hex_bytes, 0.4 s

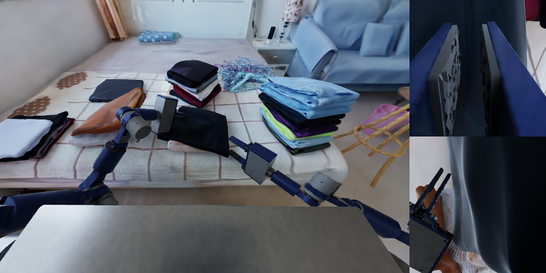R 126 468 343, -64 15 75, 10 99 -11, 80. L -114 452 525, 40 60 69, 30 -80 51, 9. Base. Camera 539, 1 76 65, 100 -2 0

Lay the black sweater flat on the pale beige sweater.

8438296DA80C7FC8011287FC8107F27CB7F77FEE47800800800
